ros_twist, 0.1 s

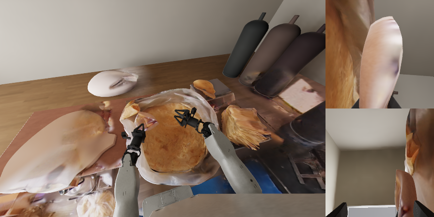R 539 -149 230, 74 68 0, -2 3 -100, 61. L 541 79 176, 90 -43 -9, 8 -4 100, 19. Base. Head -15 50. Camera 172 42 773, 62 -17 -77, -26 -97 0

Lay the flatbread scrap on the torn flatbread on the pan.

right_twist: {linear: {x: -0.019, y: 0.021, z: -0.023}, angular: {x: -0.09, y: 0.03, z: 0.11}}
right_gripper: {position: 0.062}
left_twist: {linear: {x: 0.073, y: -0.107, z: 0.062}, angular: {x: 0.00, y: -0.08, z: -0.19}}
left_gripper: {position: 0.000}
cmd_vel: {linear: {x: 0.000, y: 0.000}, angular: {z: 0.00}}
head: {pan: 0.00, tilt: 0.00}
